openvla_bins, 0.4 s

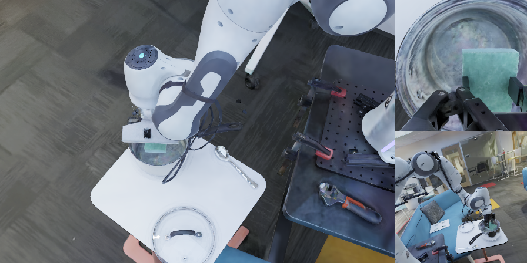R -120 19 1015, -2 50 86, -100 -3 0, 50. Camera 974, 0 -50 -87

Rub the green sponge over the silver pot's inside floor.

114 144 80 128 119 112 26
